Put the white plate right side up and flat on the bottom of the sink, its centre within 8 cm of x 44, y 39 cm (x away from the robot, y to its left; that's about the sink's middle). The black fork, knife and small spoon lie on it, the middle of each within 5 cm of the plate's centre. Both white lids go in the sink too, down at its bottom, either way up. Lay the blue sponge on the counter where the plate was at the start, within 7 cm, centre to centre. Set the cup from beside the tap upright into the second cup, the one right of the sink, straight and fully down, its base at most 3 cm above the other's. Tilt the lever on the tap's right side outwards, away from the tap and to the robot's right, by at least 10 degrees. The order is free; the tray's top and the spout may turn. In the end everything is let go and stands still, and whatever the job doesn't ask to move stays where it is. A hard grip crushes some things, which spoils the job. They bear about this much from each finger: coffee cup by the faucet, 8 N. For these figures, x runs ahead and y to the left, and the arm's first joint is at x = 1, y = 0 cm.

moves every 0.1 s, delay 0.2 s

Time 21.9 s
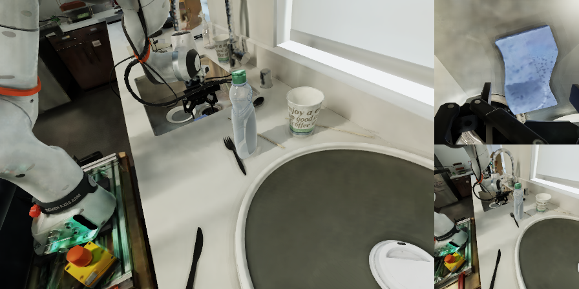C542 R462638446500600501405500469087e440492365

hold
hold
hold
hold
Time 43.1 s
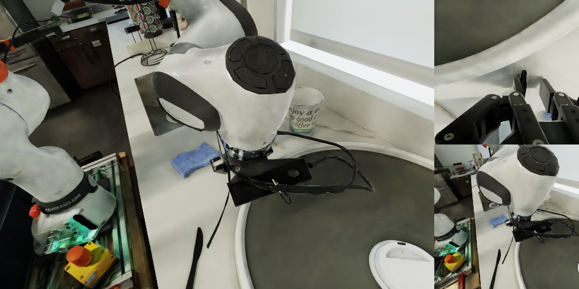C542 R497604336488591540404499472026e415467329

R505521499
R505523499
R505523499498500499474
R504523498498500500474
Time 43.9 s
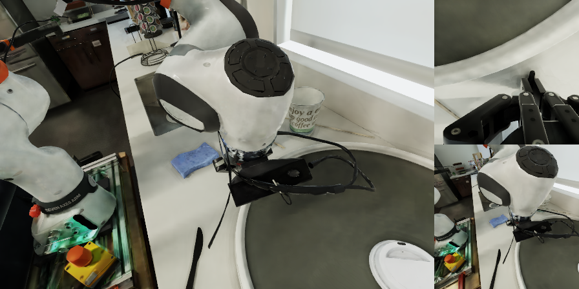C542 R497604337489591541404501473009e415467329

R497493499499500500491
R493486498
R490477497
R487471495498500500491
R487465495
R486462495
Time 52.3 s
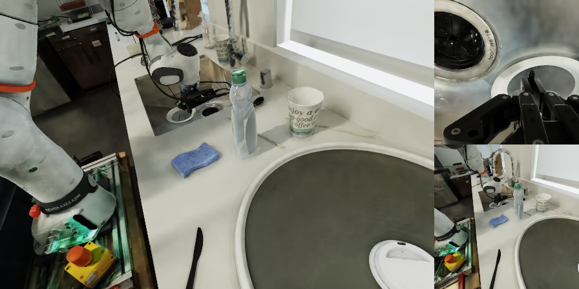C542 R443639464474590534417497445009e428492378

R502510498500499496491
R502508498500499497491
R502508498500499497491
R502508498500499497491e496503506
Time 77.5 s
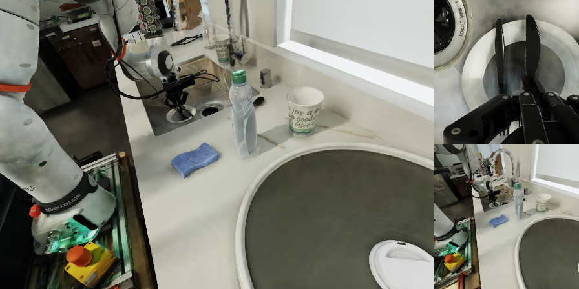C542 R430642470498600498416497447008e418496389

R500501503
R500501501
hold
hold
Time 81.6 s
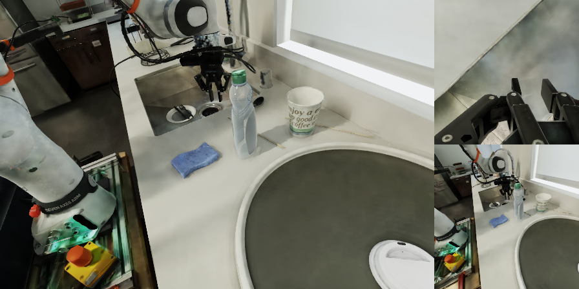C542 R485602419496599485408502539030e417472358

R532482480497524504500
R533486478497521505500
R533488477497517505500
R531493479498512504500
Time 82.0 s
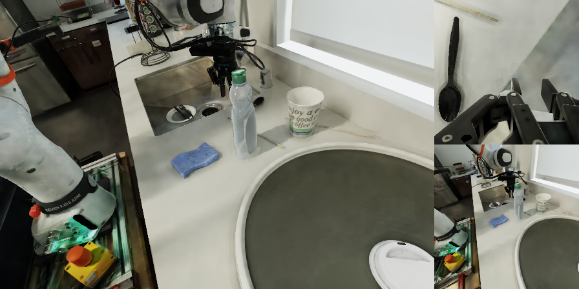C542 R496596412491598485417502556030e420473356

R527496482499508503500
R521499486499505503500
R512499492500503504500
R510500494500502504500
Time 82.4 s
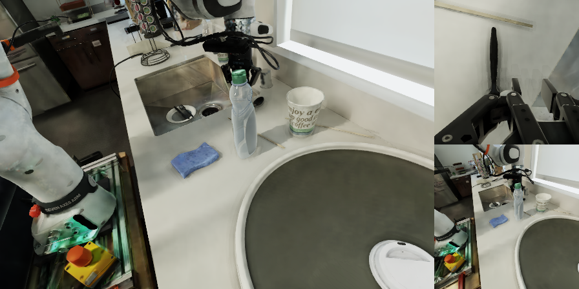C542 R505595405490598484422502563030e423475356

R508500494500501504500
R508500494500501504500
R507500494500501504500
R506500495500501503500
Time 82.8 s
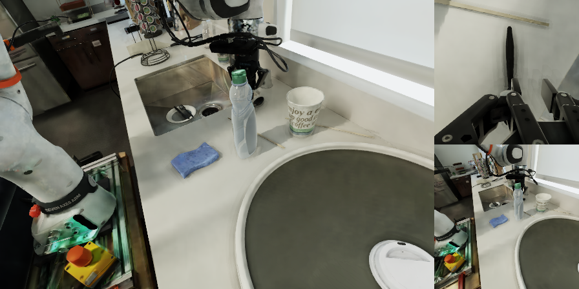C542 R510596402489598484423502563030e426476356

R506500496500501503500
R505500496500501503500
R506500496500501503500
R504499497500501503500
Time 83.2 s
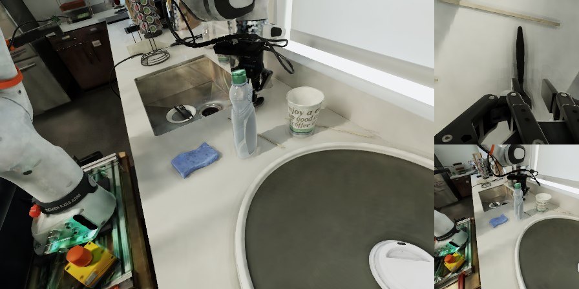C542 R512596400489598484423502563030e427477356

R502499499500501503500
R500498500500501503500
R498498501500501503500
R498498501500501503500
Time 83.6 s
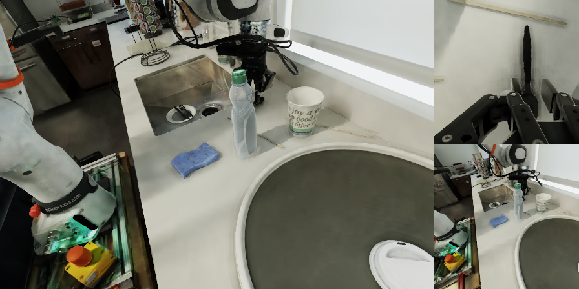C542 R514597399489598484423502563030e428477356

R498498501500501503500
R498498501500501503500
R499499501
hold
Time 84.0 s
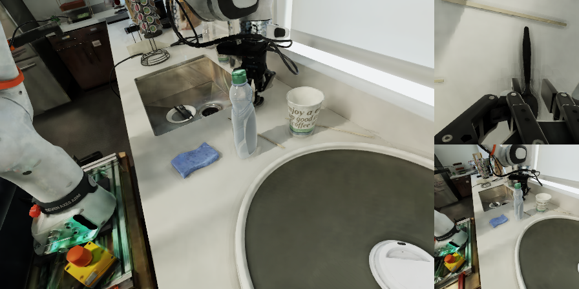C542 R513596399488598483423501564030e428478356

hold
hold
hold
hold
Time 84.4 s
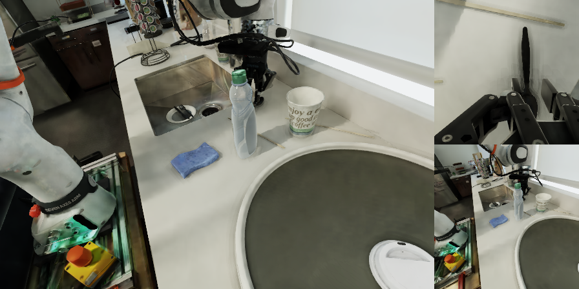C542 R513596399486598484423500564030e429478356

hold
R497507499501497500500
R495514497501494500500
R493520495501493500500
R492523493501493499500
R495521494501495498500
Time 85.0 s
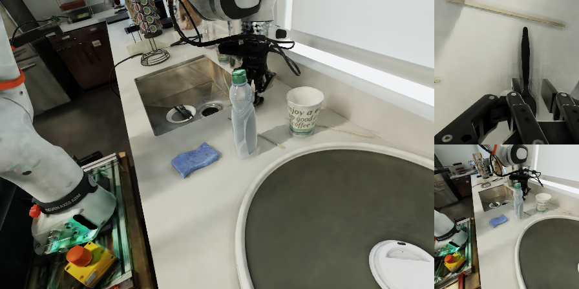C542 R512598399485597483421499561030e429479357

R497516496500496498500
R498512497500498497500
R499510498500498497500
R500508497500499497500
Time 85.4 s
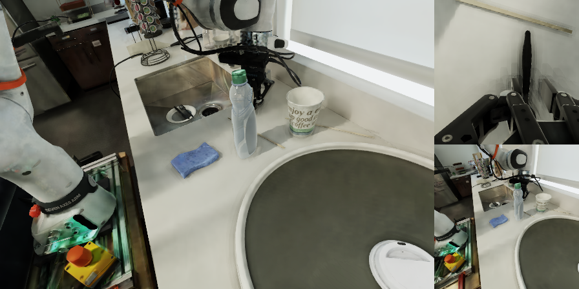C542 R511603398485597483419497559030e430480357

R500506497500499497500
R501505497500499497470
R501504497500499496470
R500503497500499496472
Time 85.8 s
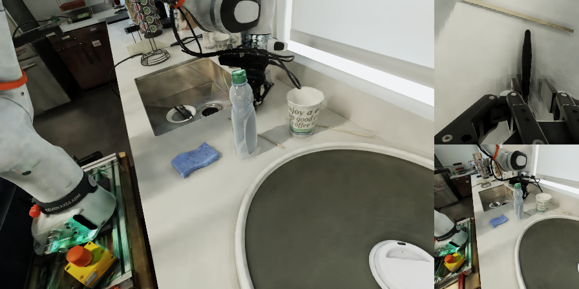C542 R511604398484597483419497558028e431480357

R498504497500499497483
R497503497500499498492
R497503497500499498492
R497503497500500499492
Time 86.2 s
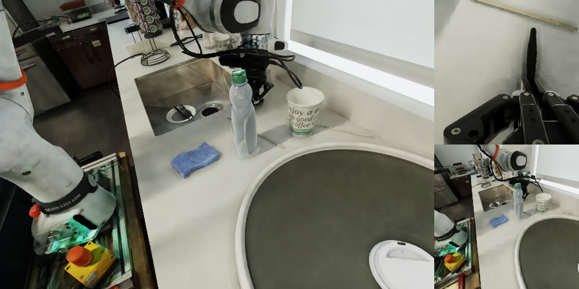C542 R512604398487598483418499558008e430480357

R497503497
R497503497
R497503497
R497503497
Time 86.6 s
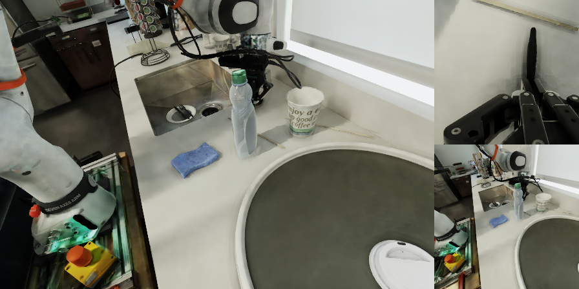C542 R512604398488598484418499557008e430479357

R497503497
R497503497
R497491497
R497478497
R497466497
R498455497
R497460496
R498470496
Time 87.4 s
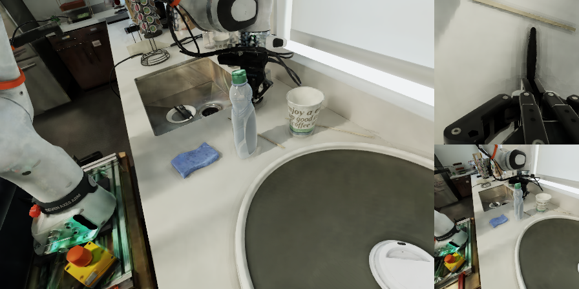C542 R512601399488598484418499557008e429478356

R498482496
R498490497
R498493497
R498493497
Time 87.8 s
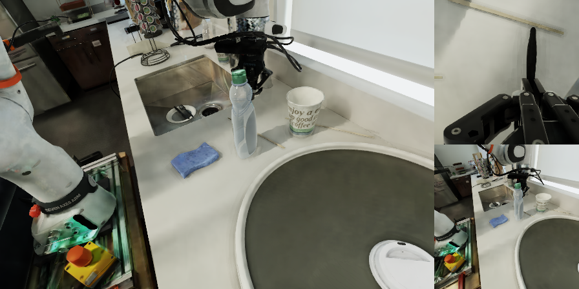C542 R512594398489598485418500558008e426476354

R500493498
R501493499
R502494501
R502497501
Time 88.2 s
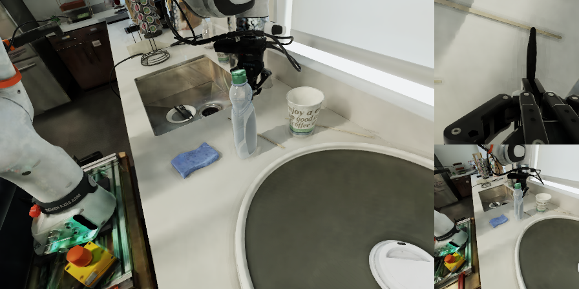C542 R511593397487598483418499558008e426475354

R502499501
hold
hold
hold
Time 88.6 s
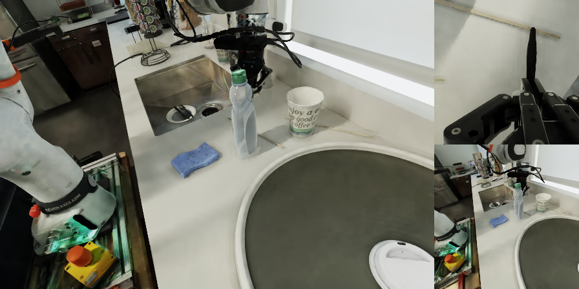C542 R511592397487598483418499558008e425475354

R501502501
R501502501
R501502501
hold
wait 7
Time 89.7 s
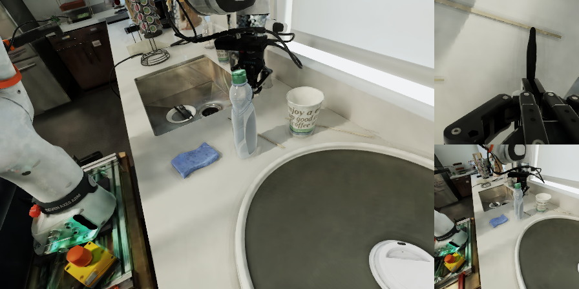C542 R511592398487598483418499558008e426476354

hold
R487500506500496500492
R474501512500492500492
R462501517500486500492
R453500518500482500492
R450497517501480499492
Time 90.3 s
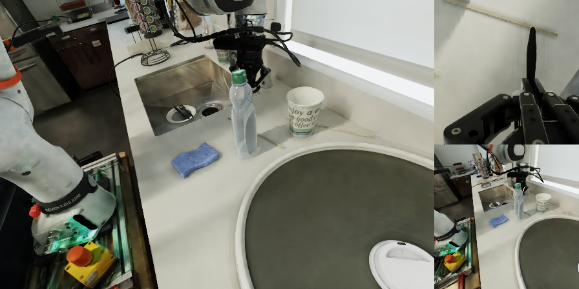C542 R509593400487598483416499555008e425475354

R450496516501480498492
R450496515502479498492
R450498514502479498492
R451500513502479498492
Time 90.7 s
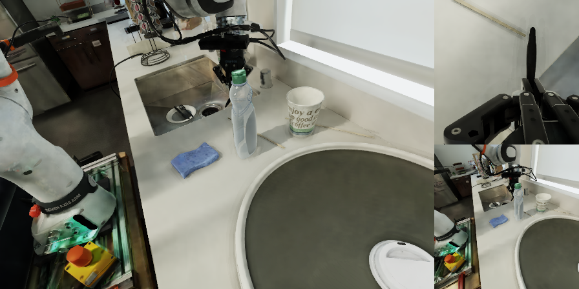C542 R497593407489597479408498539008e420473355

R451502512502479498492
R452505512502479498492
R452507511503479498492
R453510511503479498492
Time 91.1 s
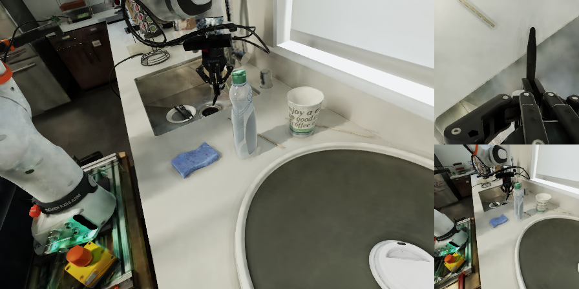C542 R484594414494597478402498520008e414470354

R453512509502479498492
R455516509502479498492
R456519508502479499492
R459522509502479499492
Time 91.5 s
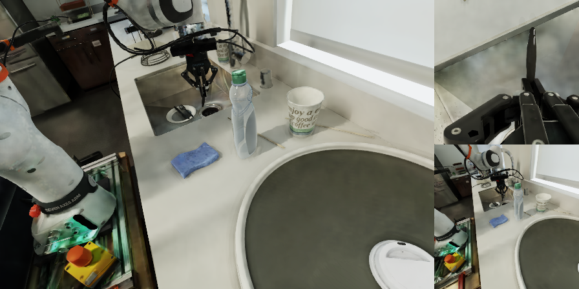C542 R471597419499597477400499500008e410469354

R461525509502479499492
R464527512503479499492
R465529515503479500492
R467531518502479500492
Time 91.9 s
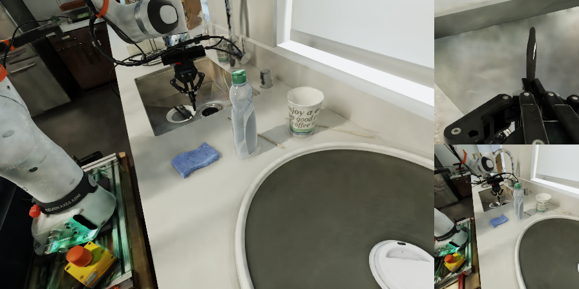C542 R458604424504597478402499478008e408469356

R469531520502479500492
R471531523502479500492
R472531526502479501492
R473529528502483501492
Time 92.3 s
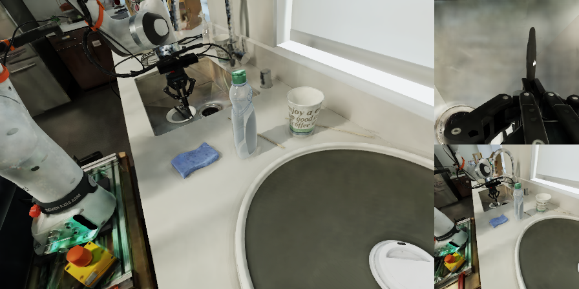C542 R450611430508598479408500461008e408470360

R474528531501487501492
R476526535501491500492
R477526538502495500492
R477526540
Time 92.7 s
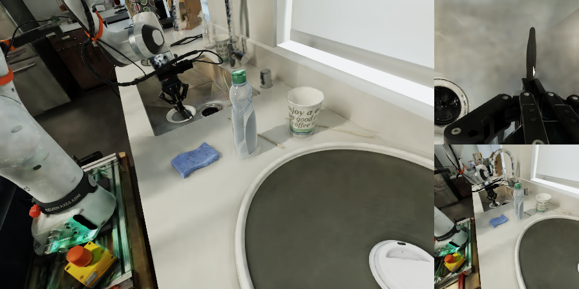C542 R442619437511598481416499446008e411474367

R477526540
R478525541
R478524541
R479523542
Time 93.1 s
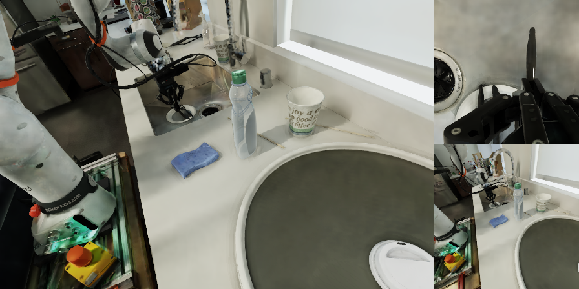C542 R434625449511598483418499443008e413480376

R480522540
R485517529
R488517524
R490516520
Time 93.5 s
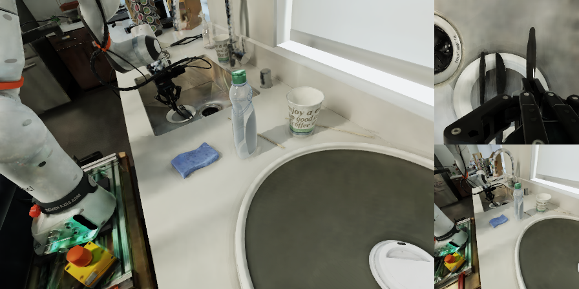C542 R429630459510598484418500443008e413486382

R491515518
R493512513
R495513508
R497513503
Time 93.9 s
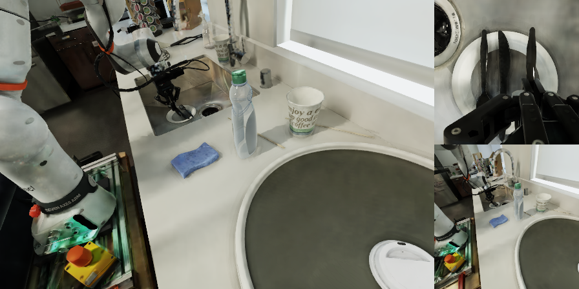C542 R426634466510598484418499443008e414491387

R498513500
R499513499
R499511499
R499511500
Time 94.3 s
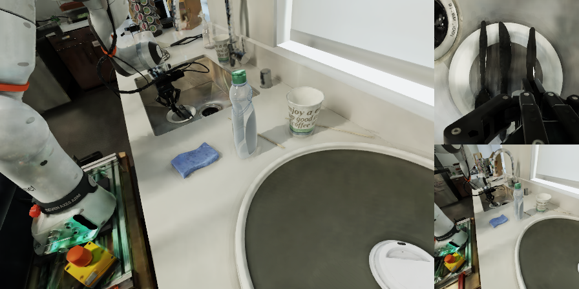C542 R425638467510598483418499443008e414494390

R500511500
R500510501
R499508501
R499506501
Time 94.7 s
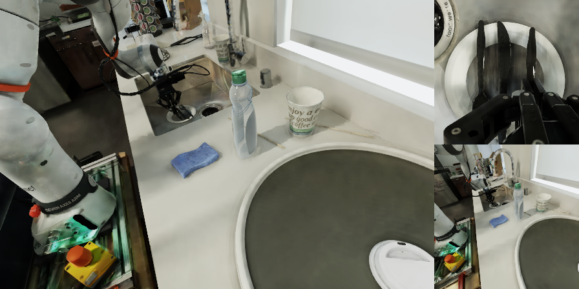C542 R425640467510598483417498444008e415496391

R499504501
R499503501
R499502501
R499502501
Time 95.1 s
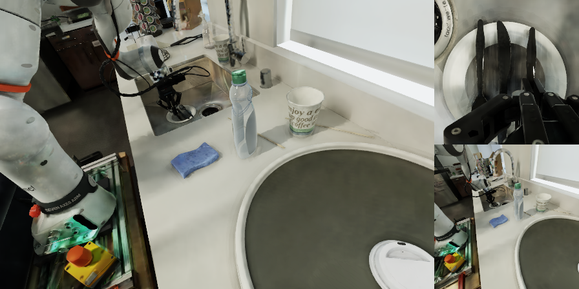C542 R425641467510598482417498444008e415497391

R499502501
hold
hold
hold
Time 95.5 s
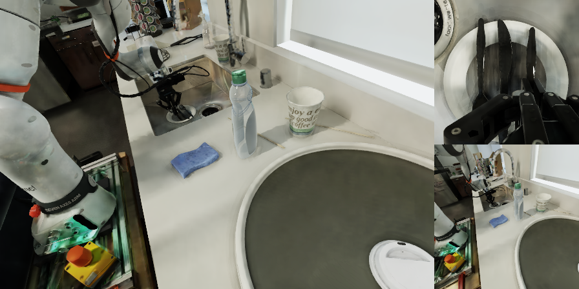C542 R425642467511598483417500444008e414497392

R500500498
R500500498
R499500498
R499500498
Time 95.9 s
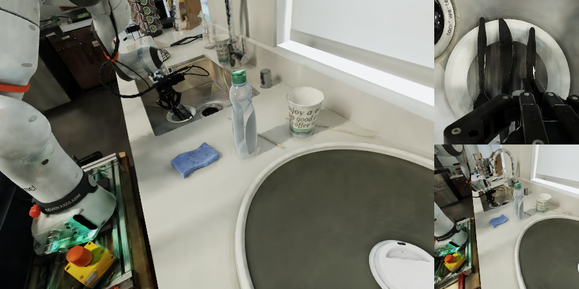C542 R425642467512598483417500444008e413497392

R499500498
R499500498
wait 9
R500498500500500500514
R500498500500500500510
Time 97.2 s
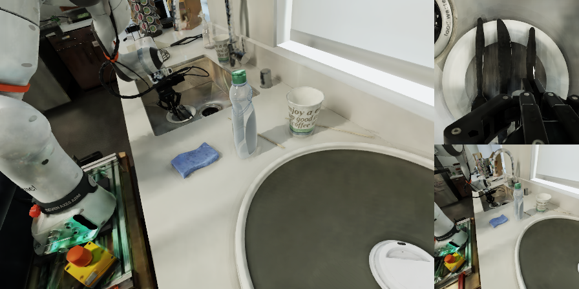C542 R425642467511598483417500444008e413497392

R499498500500500500510
hold
hold
hold
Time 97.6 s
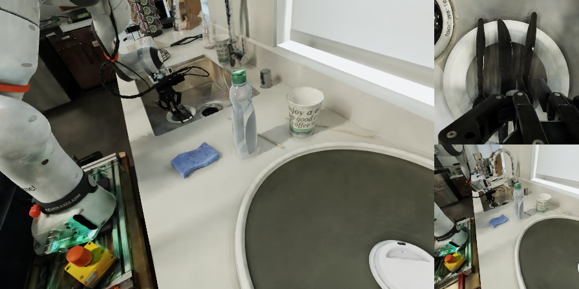C542 R425642467511598483417500444017e414497392

hold
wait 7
R503481493499500500540
R505461487499500500540
R510449471499500500540
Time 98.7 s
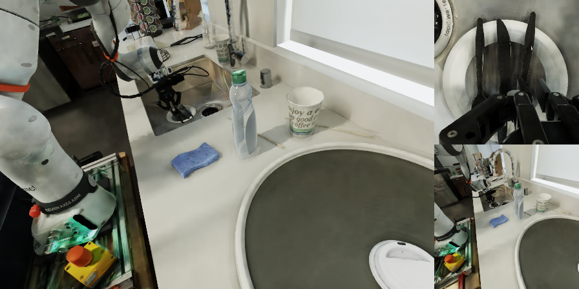C542 R425642467511598483417500444019e413496391

R514443457499500500540
R515444444499500501540
R515448436498501502539
R514451434499506502530
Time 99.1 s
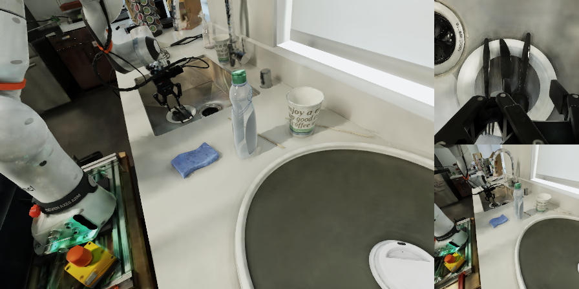C542 R429628460513598484416502445058e412486382

R513453434500510503520
R513454435501515503510
R513455435501519503500
R512460441501519502500
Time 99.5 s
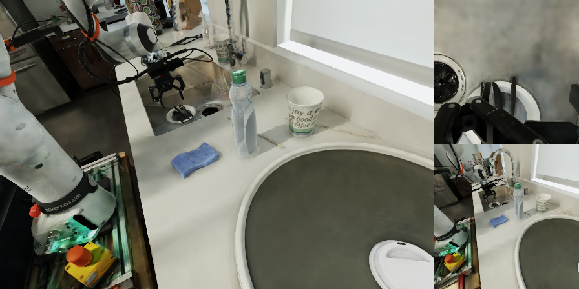C542 R435615442510598482411501455088e408473367

R510465447501518502500
R508469454502517502500
R508472457502517502500
R509474458502517502500
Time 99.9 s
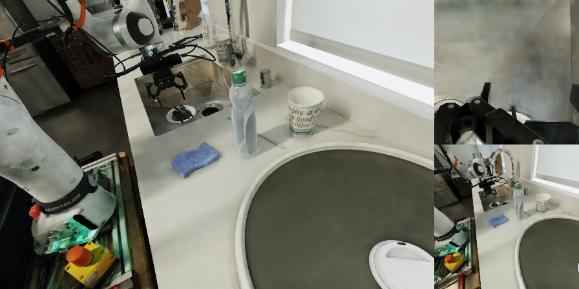C542 R440605425506598481403501474088e400466353

R510474459502516502500
R510475459503517502500
R511476459503517502500
R510477460503517502500
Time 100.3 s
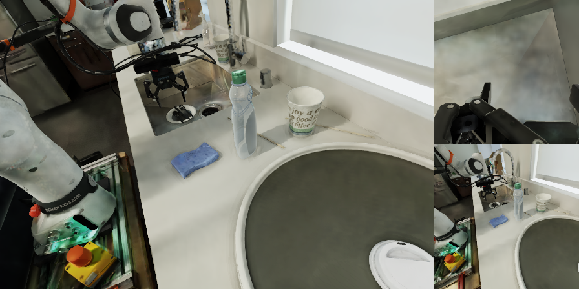C542 R444600414503598481401501489088e394463345

R511478460503517502500
R511478461503517501500
R511479462504518501500
R512480462504518501500
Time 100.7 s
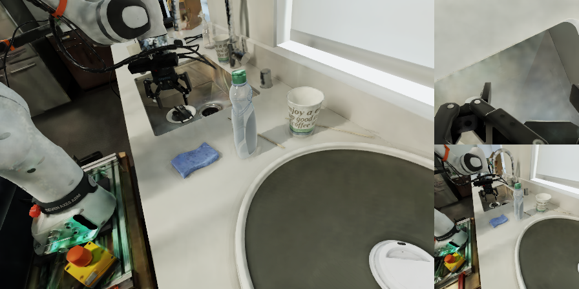C542 R449594399500598482400501508088e387462335

R513481461504518501500
R513482462504518501500
R514484462504518501500
R514485462504519501500
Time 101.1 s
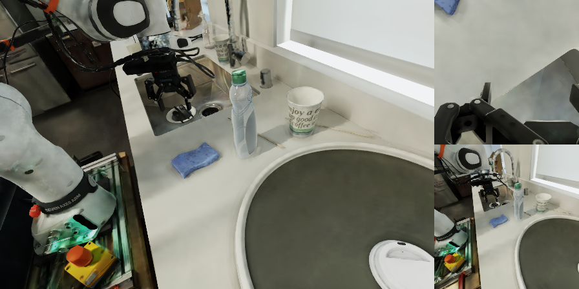C542 R454591387498599484403502524088e381461330

R515486463504518501500
R516486463503518501500
R518487463503518501500
R519488463503518501500
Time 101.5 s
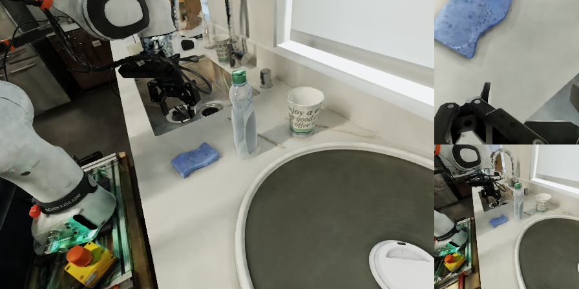C542 R459588374496599486409502541088e376462325

R521489462503518500500
R523490460502518500500
R524490461502517500500
R525490461501517500500
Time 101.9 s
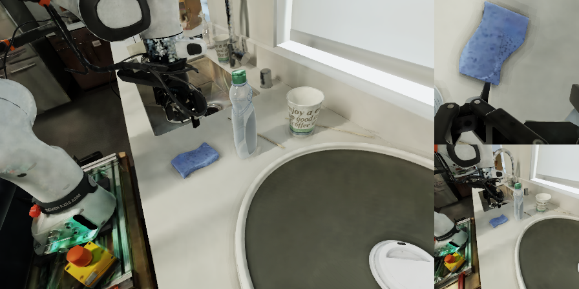C542 R465586361493599490420501560088e374462324

R528490461501517500500
R530489462501517500500
R534489462501517500500
R536491462501518500500
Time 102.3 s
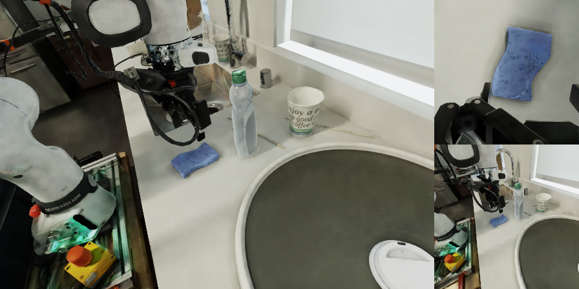C542 R470585348493599492431501573088e374463324

R537493462501517500500
R539494462501518501500
R542495462501518501500
R543496462500517501500
